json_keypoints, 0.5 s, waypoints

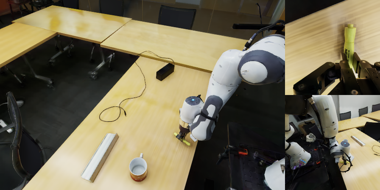R 432 -201 18, 1 0 -100, 50 87 1, 15. Camera 488 425 976, 21 -68 -70, -96 -28 -2
{"arm": {"points": [431.4, -201.0, 138.0, 423.5, -215.8, 17.9, 440.8, -185.5, 18.1]}}

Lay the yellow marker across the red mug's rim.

{"arm": {"points": [441.2, -184.3, 252.0, 436.6, -192.4, 131.9, 446.6, -174.9, 132.1]}}
